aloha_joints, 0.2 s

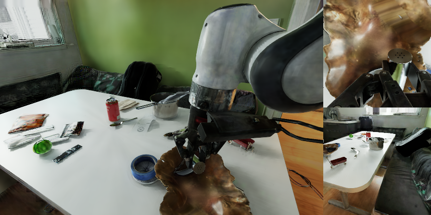R joints 36 12 0 -137 1 156 61, 429 313 131, 7 8 -99, 45 89 10, 33. Camera 242 568 439, 71 -56 -43, -63 -77 -3
[0.630, 0.204, -0.007, -2.391, 0.021, 2.729, 1.063, 0.37]

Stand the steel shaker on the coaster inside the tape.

[0.441, 0.292, 0.099, -2.181, 0.414, 2.480, 0.753, 0.00]
